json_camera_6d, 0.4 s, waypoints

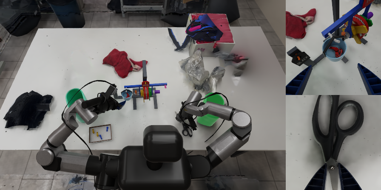R 274 179 1221, 1 50 87, -91 36 -20, 20. L -150 19 1063, 47 -21 85, 79 52 -31, 89. Camera 1157, -1 -51 -86
{"right": {"position": [0.274, 0.179, 1.221], "rotation": [0.418, 0.785, -0.458, -0.908, 0.365, -0.204], "gripper": 0.020}, "left": {"position": [-0.150, 0.019, 1.063], "rotation": [0.380, -0.827, -0.413, 0.794, 0.521, -0.313], "gripper": 0.089}}

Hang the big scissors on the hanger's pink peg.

{"right": {"position": [0.274, 0.148, 1.164], "rotation": [0.415, 0.782, -0.465, -0.910, 0.362, -0.204], "gripper": 0.000}, "left": {"position": [-0.150, 0.020, 1.063], "rotation": [0.380, -0.827, -0.415, 0.794, 0.522, -0.313], "gripper": 0.090}}
